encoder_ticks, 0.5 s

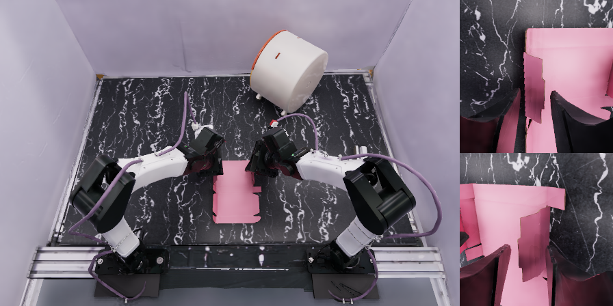R joints 35 92 46 -5 -4 45, 290 -60 51, 48 41 -77, 0 -88 -47, 39. L joints -40 95 55 -20 -9 -41, 283 71 51, 49 -20 -85, 1 -97 24, 34. Camera -194 11 966, 51 1 -86, 0 -100 -1
2451,3095,2574,1988,2007,2559,39,1592,3134,2679,1816,1944,1576,34

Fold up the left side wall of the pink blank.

2452,3097,2571,1989,2013,2561,40,1594,3135,2675,1821,1940,1572,34
